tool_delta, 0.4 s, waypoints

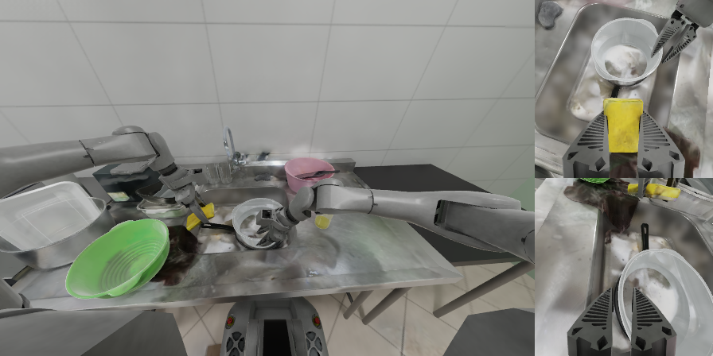R -38 583 403, -50 84 20, -1 -24 97, 44. L -276 490 463, 25 97 9, 34 0 -94, 73. Base. Camera 718, 0 55 84, 100 1 0

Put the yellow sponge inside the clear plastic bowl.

R500500485500500500501 L496505506499499500499 B500500500
